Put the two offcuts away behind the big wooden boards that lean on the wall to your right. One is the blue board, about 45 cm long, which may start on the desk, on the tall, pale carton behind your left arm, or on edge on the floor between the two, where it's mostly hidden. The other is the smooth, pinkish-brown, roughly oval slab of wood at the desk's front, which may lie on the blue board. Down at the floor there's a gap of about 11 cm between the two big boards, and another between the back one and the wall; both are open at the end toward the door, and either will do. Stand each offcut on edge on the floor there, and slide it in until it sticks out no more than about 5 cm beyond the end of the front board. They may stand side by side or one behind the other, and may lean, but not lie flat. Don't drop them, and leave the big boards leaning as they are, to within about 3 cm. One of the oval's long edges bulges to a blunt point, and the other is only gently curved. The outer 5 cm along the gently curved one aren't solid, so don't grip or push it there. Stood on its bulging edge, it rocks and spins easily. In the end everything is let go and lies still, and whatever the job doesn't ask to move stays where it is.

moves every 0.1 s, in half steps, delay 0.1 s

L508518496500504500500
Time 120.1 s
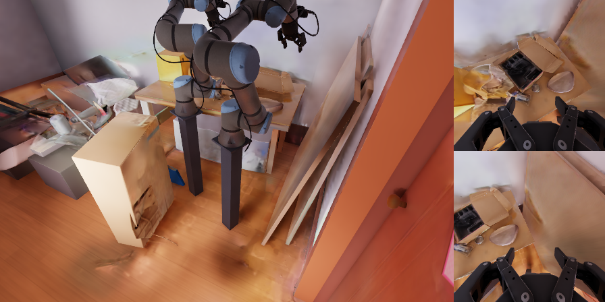C539 R586585563535587534568502427087 L491587664536588532566500425088

L515538494499508502500
L526564491499514502500
L532576490499516502500
L541598485499520502500
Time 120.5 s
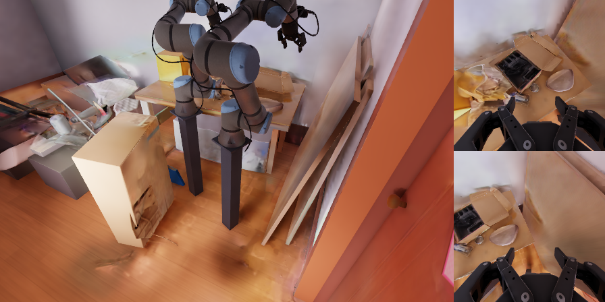C539 R586585563535587534568502427087 L494595663537588529562500421088

L547610482499522502500
L551624480499524502500
L552630478499526504500
L555634475499526504500
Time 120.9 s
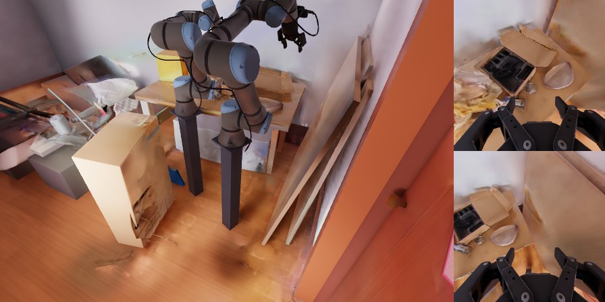C539 R586585563535587534568502427087 L501612660539589524552500415088

L552634473499526504500
L550634471499526502500
L548636470499528502500
L547636469499528502500
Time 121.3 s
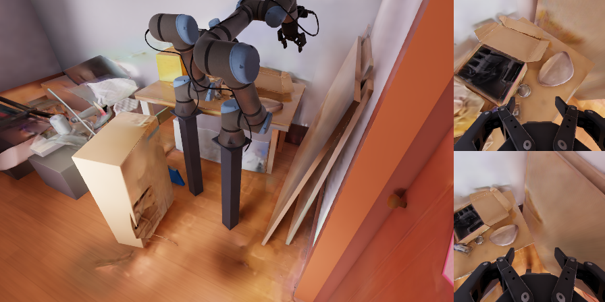C539 R586585563535587534568502427087 L512640655541590516535501406088

L547636466499526502500
L544630466499526502500
L541624467499524502500
L533608473499522502500
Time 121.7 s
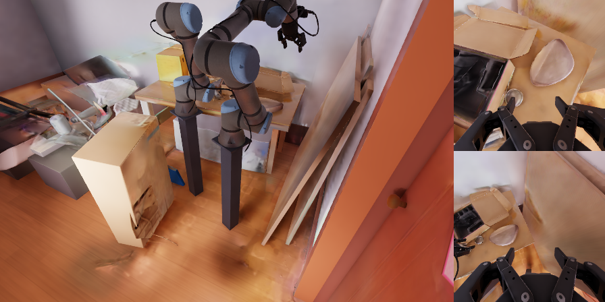C539 R586585563535587534568502427087 L521665649542590508518501402088

L528596479499520502500
L520574488500516500500
L516564493500512500500
L508534496500506500500
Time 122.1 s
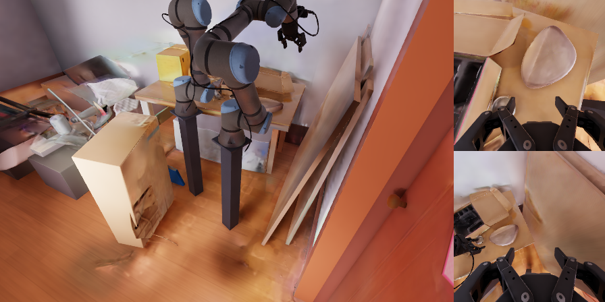C539 R586585563535587534568502427087 L525680646542591503507500400088

L503516497
hold
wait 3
L504512498
L508526496500498500500
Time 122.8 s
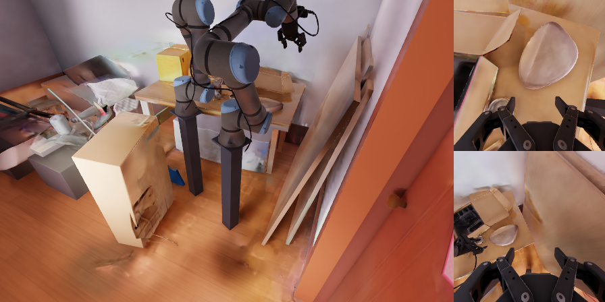C539 R586585563535587534568502427087 L526685645542591502505500400088

L514544496
L517550499500496500500
R507518501500492494500 L520552501
R516538503499486492500 L523552501
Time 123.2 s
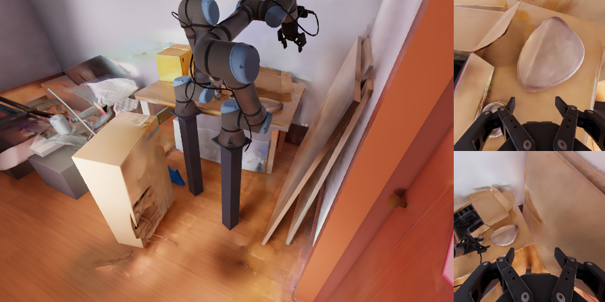C539 R586586563535587535569501427087 L529692645542591503506500400088

R526562503499476483500 L523544498
R530574504498472480500 L522536495
R535596505498462475500 L526524488500502500500
R539608506498458472500 L530520483
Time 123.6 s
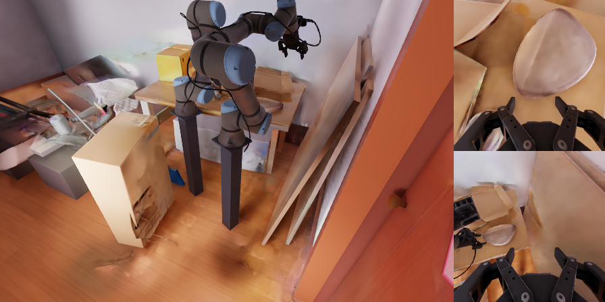C539 R591597563538584539579493439087 L533699644542591503506500400088

R540620505496454468500 L539512472499504502500
R540622505495454465500 L544506469499504502500
R537622502493454465500 L555502460500506500500
R534618503494456466500 L557502457500506500500
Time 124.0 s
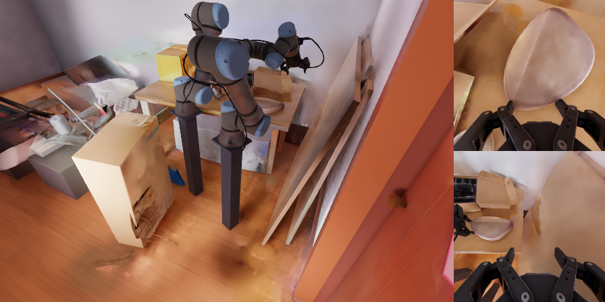C539 R597616564542577548589476461087 L539701640542591502504500400088

R527612502493458468500 L561502452
R521608500493460468500 L558502452500506500500
R517602499493462468500 L560502451500506500500
R515600497493462468500 L558500452500506500500
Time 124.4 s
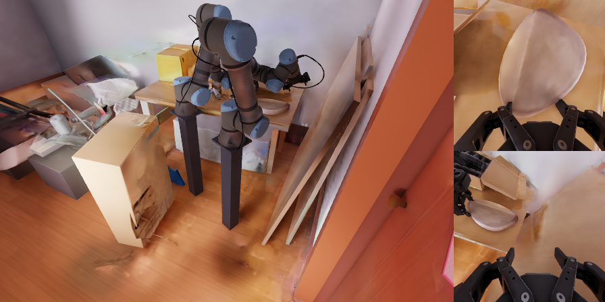C539 R603637565543570557589456487087 L550702632542591501501500400088

R514598496492464470500 L560500451499506502500
R509596495490464468500 L558502449500506500500
R507594495490466468500 L558502449500506500500
R505596494490464468500 L556502448500506500500
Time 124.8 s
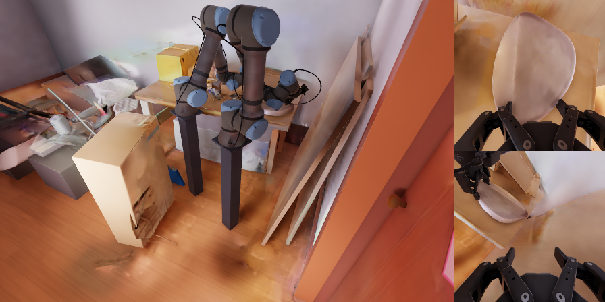C539 R606656564543563565576436512087 L562701621542591499496500400088

R505598494491464467500 L556502448499506502500
R504604493491462464500 L556502445499506502500
R503602497492462462500 L552502450
R503600500495462462500 L547502453500504500500
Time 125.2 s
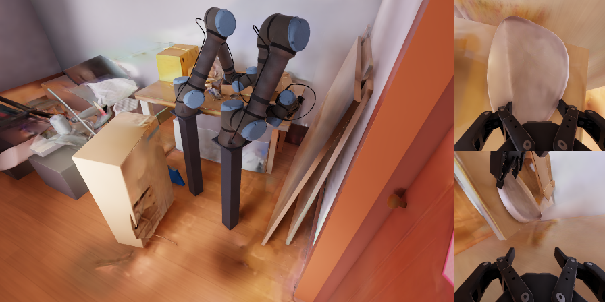C539 R606672563541558570558424530087 L572701613542591497493500400088

R505584507498466465500 L538502464
R507570511500470466500 L531502469500504500500
R506546515500478472500 L506488490
R506534515501482477500 L485472503
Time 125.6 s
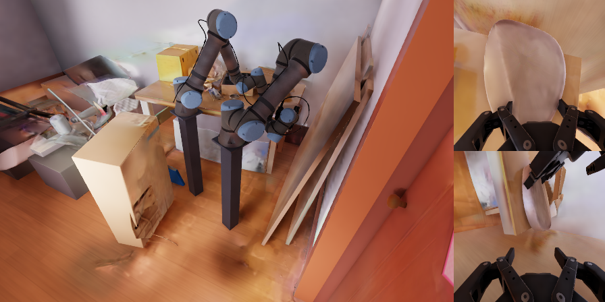C539 R607689565537550579528414542087 L579701605542591496490500400088

R502518510501490490500 L470444514
R502508504 L471426512
L473402514500500503500
L474390515
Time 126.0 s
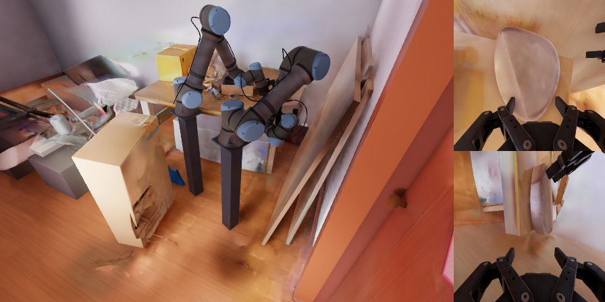C539 R608693566535547581519412543087 L575691607542591496490500401088

L477374518501500508500
L479366522502500510500
L482366521503500513500
L480374520502500510500
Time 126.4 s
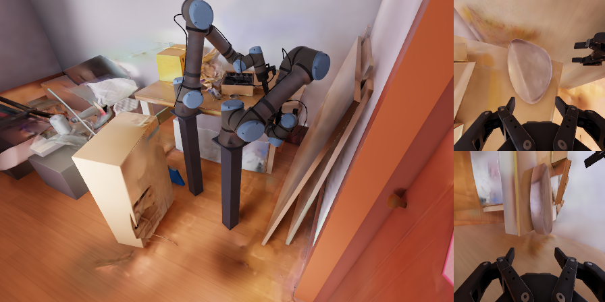C539 R608693566535547581519412543087 L571668610537593496490500401088

L483392517501500508500
L486404517501500508500
L490426512502500507500
L491436511500500506500
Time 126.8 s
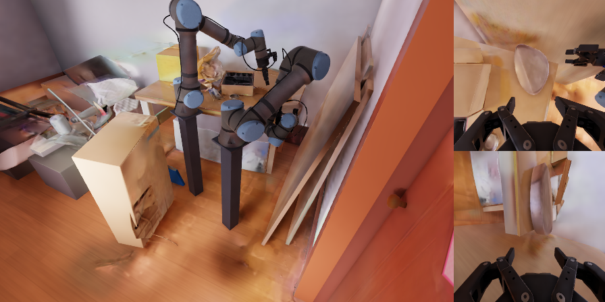C539 R608692566535547581519412543087 L568649613531595497490500401088

L495466506
L499484504
hold
hold
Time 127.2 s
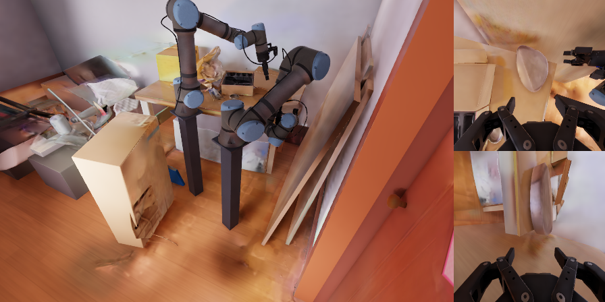C539 R608692566535547581519412543087 L567643614529596497490500401088

L501510493500494500500
L500522487500486503500
L501538477499476504500
L501546474499472504500
L501558464499464504500
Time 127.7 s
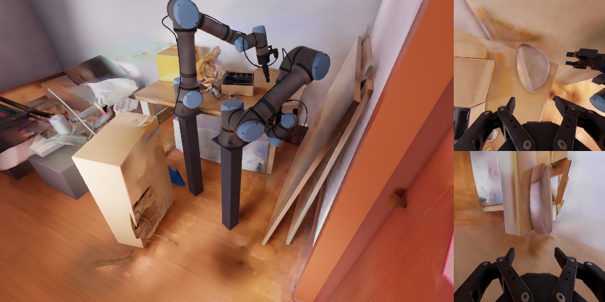C539 R608692566535547581519412543087 L567647611528596499500499400088

L501566462498460506500
L501578452498452506500
L501586449498448506500
L499594445498444506500
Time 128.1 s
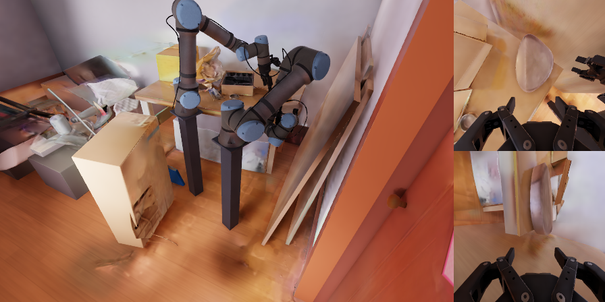C539 R608692566535547581519412543087 L567659604525597505527498404088

L498594446498444506500
L497588448499448504500
L496580452499452504500
L498566465499460504500
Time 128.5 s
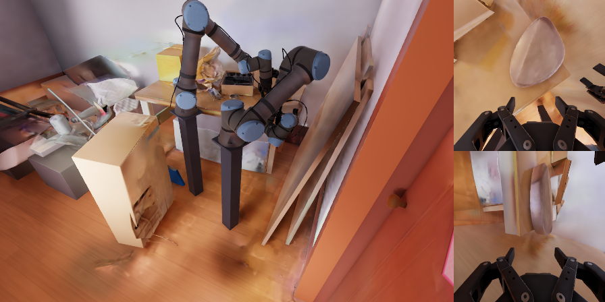C539 R608692566535547581519412543087 L567675594519598512558499419088

L499558473500464503500
L503546487502472501500
L502542494502476501500
L505544507500488503500
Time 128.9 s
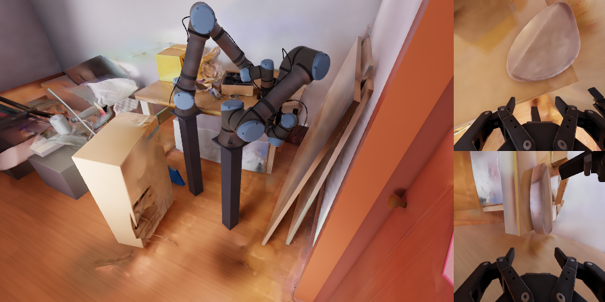C539 R608692566535547581519412543087 L567686590514598515575500433088

L511550512500494500500
L513556516
L513558516
L510554516
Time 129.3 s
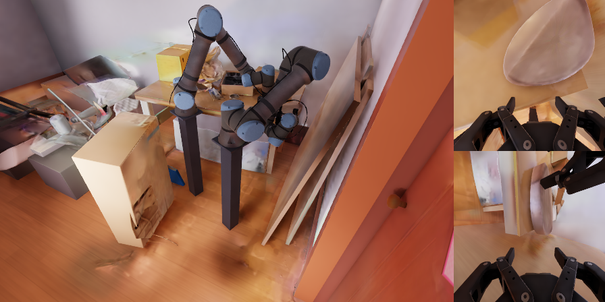C539 R608692566535547581519412543087 L569693591514598516577500437088

L510548516
L515528523500508500500
L520516529500514500500
L526504537500520500500
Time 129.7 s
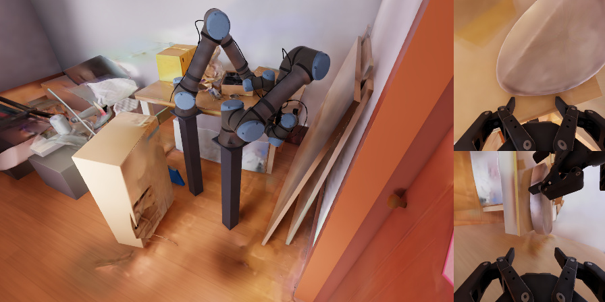C539 R608692566535547581519412543087 L572702595514598516576500435088

L529504540500522500500
L532500543500524500500
L535500542500524500500
L536500541500524500500
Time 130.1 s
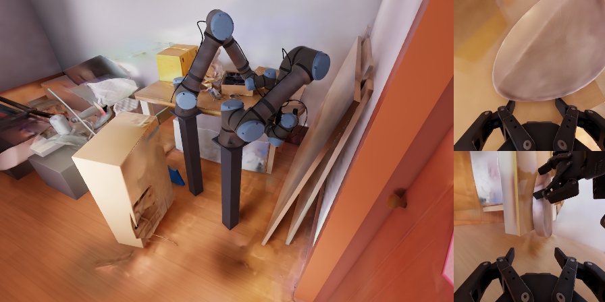C539 R608692566535547581519412543087 L576702602516598514567500426088

L538502539500526500500
L534502534499522502500
L532502530500520503500
R513486500495506496500 L509484511502512501500
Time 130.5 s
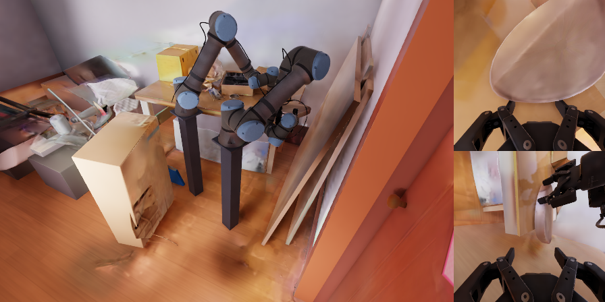C539 R608692566535547581519412543087 L583702609518598511554500416088

R523470501489510491500 L488466495
R531462510486512488500 L476434485
R531464519485512490500 L480416486
R533476538485506493500 L474394491498500499500
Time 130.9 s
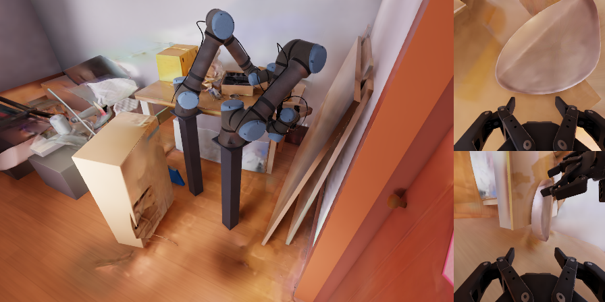C539 R612688567542550576517414548087 L583695609518598511550500413088

R531484550488502495500 L465386495498500496500
R533498567491494498500 L455372501495500493500
R532506574492490501500 L451366506495500491500
R528514576493484505500 L450366507495502491500
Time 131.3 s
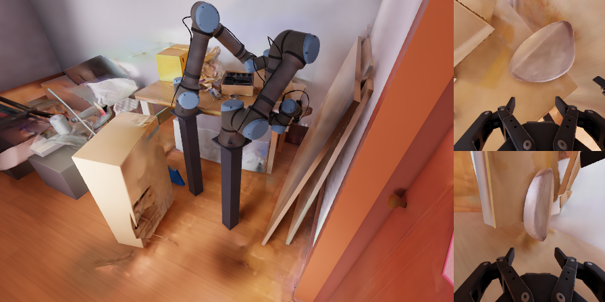C539 R617685575544554572516417553087 L577676608520597510550498413088

R521518572495480506500 L451370506496502492500
R508524562504478511500 L455386504498502493500
R502528554508476515500 L461400503498500493500
R498530540511478515500 L472422502497500495500
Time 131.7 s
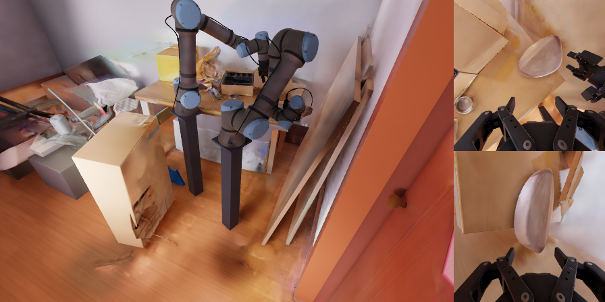C539 R622688590532557576512418556087 L567650609526596506548493413088

R500524534510480513500 L476438504
R500516516506490508500 L487464503
R500508506 L494484500
R498504499
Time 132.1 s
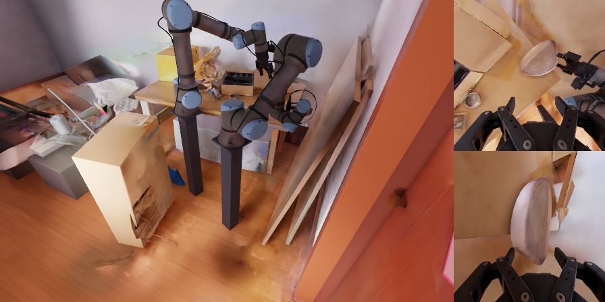C539 R622692595519554582512416553087 L564640610528596505548491413088

hold
hold
R500508503504506498500
R501512508511514496500
R504518517514516496500
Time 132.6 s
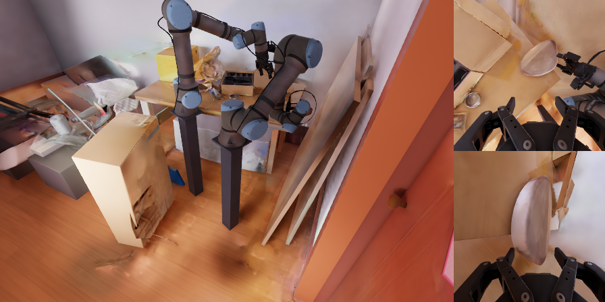C539 R622693595522553582513415551087 L564640610528596505548491413088

R506518521513514497500
R511520527507508498500
R511522533
R513522540
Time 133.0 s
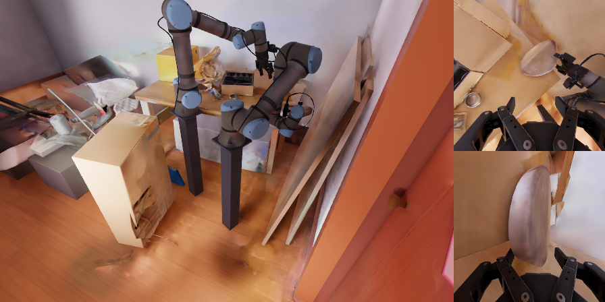C539 R623696599529547584515412544087 L564640610528596505548491413088

R513522540
R508514525499500502460
R504506508499500502460
R500500500500500500460
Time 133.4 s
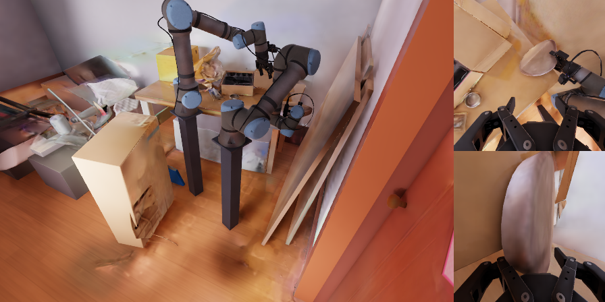C539 R625699605529547583515412544086 L564640610528596505548491413088

R500498500501500498460
R500500500500500500460
R500502500500500500460
R500502500499500502460
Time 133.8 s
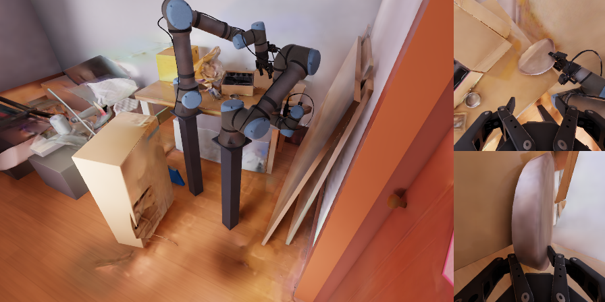C539 R625699605529547583515412544060 L564640610528596505548491413088

hold
hold
hold
hold
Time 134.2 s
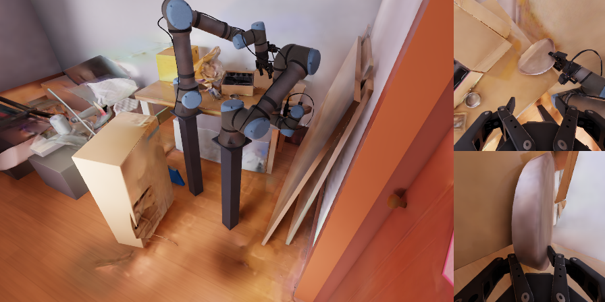C539 R625699605529547583515412544060 L564640610528596505548491413088

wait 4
R498488499
R498474499
R500450500
R502440501501500498460
R502426501501500498460
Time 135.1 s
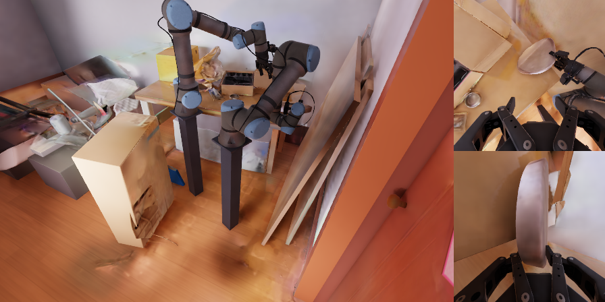C539 R625694605529547583516412545050 L564640610528596505548491413088

R500424500501500498460
R500424500500500500460
R502428501501500498460
R502440501501500498460
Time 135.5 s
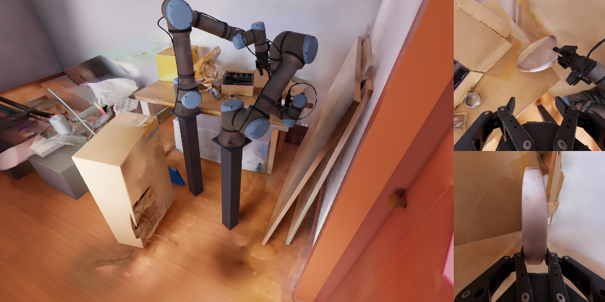C539 R625682605529547583516412545041 L564640610528596505548491413088

R502448501501500498460
R500470500
R500484500
hold
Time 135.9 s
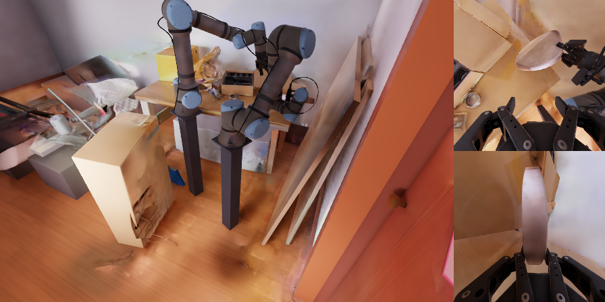C539 R625673605529547583516412544041 L564640610528596505548491413088

hold
R502496501
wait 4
R499488489496500499490 L488502508498502499500
R498478475493502499490 L476506516497506500500
R495466456487504497490 L458510528494508500500
R492462447485504496490 L453512531495510503500
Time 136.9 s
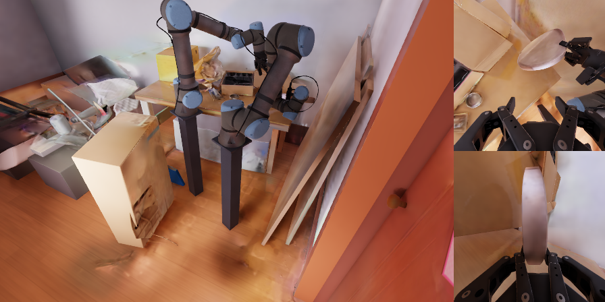C539 R625671602530549582515413547041 L561641611528596503546490412088

R490452431482504493490 L441512539493510502500
R486448420481502492490 L436514545492512504500
R479444404475502489490 L424518554490514502500
R474442394472500487490 L418522557491516505500
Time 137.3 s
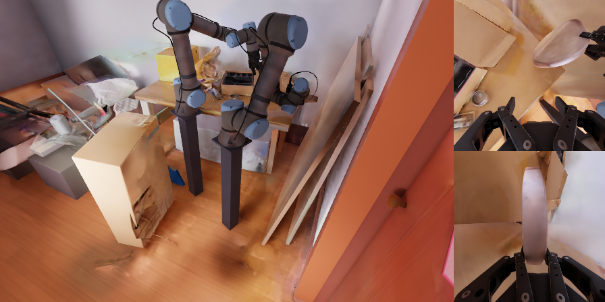C539 R623662589534557575512418556041 L550643619526596497540486409088

R468442379467498483490 L410524560490516502500
R463444373467494480490 L409522562489516504500
R457454365464490480490 L405522561489516501500
R454460365464488480490 L406520559489516501500
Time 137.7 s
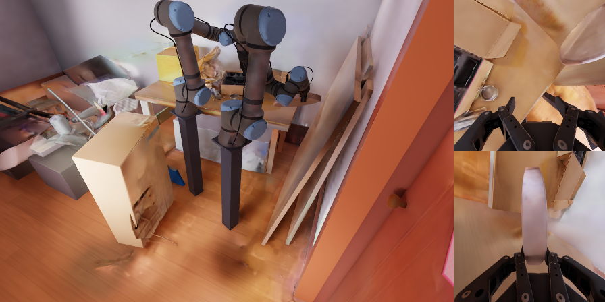C539 R617651567539567563502431572041 L534647630523597488531481407088

R451472362463486482490 L403520557490516499500
R448478363464486480490 L404518555490516499500
R447490361463484482490 L401518553493516499500
R445496363462482484490 L400516552493516499500
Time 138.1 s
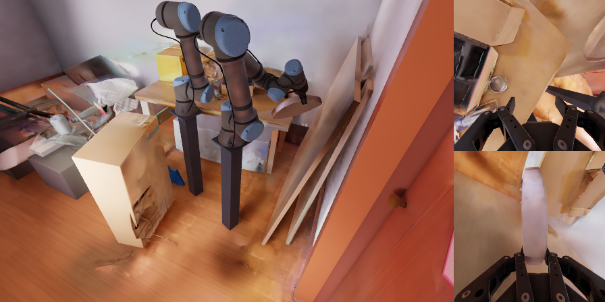C539 R607646542543575550488450586041 L516650641522596480521475405088

R442508363462482489490 L396514549493516499500
R441516365464482490490 L395512545493516499500
R440530366467484496490 L393510541494516498500
R439538371469484500490 L393508538494516498500
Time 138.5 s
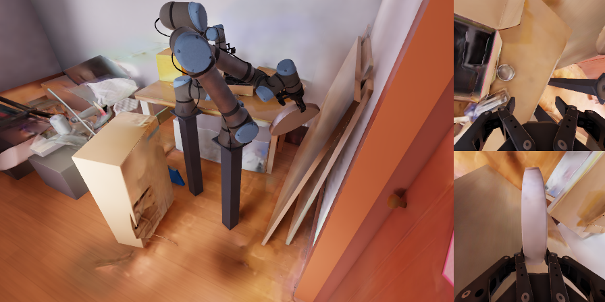C539 R597647517544582536474473593041 L497652650520594474511471405088

R435552375476488506490 L391508534495516496500
R434560379481492510490 L391508531498514496500
R432572385490498512490 L389508527500512494500
R432576391494500513490 L389508524500512494500
